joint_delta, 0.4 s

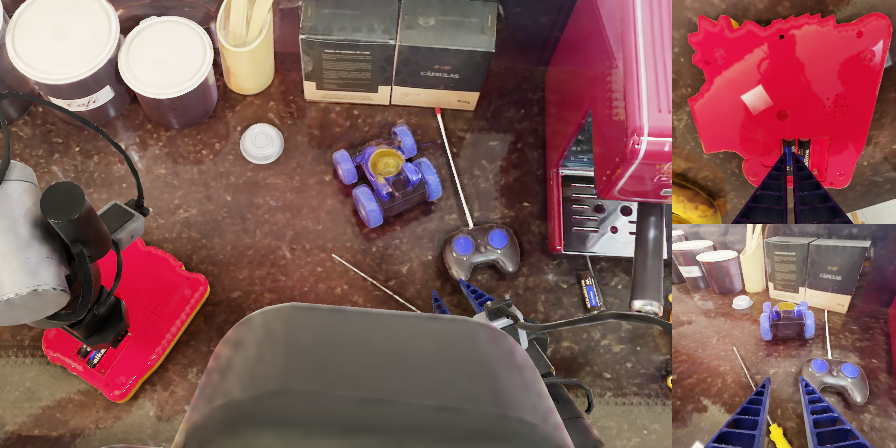R joints 26 -44 28 -140 15 22 -56, 305 -121 69, 83 44 -34, 47 -88 0, 31. L joints -50 85 -58 -133 76 77 54, 243 269 41, 1 0 -100, -47 -88 0, 7. Camera 61 -13 931, 34 2 -94, 7 -100 0

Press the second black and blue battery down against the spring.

R500500500500500500500501 L505496495502493496500501
